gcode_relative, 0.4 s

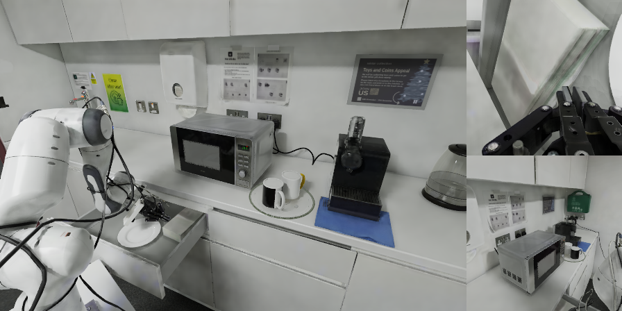R 475 297 -160, 56 -52 -64, -49 41 -77, 8. Camera 38 -539 580, 67 61 -42, 67 -74 -1

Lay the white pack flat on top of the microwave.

G91 G1 X6.1 Y-18.1 Z-0.7 A-0.2 B0.1 C0.1 S8.1
